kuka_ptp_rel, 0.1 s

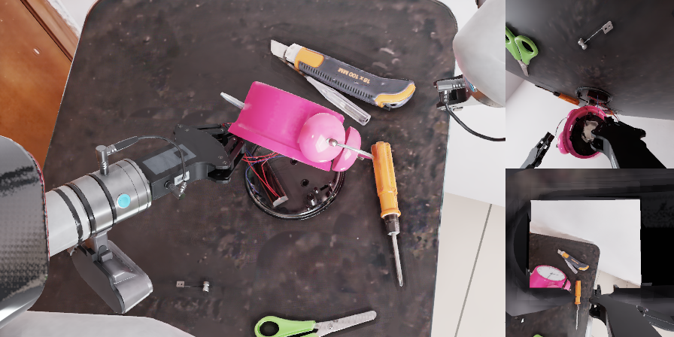R joints 26 82 -116 -108 -135 -79 219, 357 -246 153, 33 5 -94, 13 -99 0, 37. L joints 0 -124 116 63 77 23 86, 363 2 65, 60 -65 -46, 63 74 -22, 4. Camera 1 -200 847, 37 22 -90, 8 -98 -20

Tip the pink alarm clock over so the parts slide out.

R: GRIP(37.7)
L: PTP_REL {A1 -0.01, A2 -0.50, A3 -0.46, A4 -3.72, A5 -9.56, A6 2.44, A7 13.88}
L: GRIP(0.0)
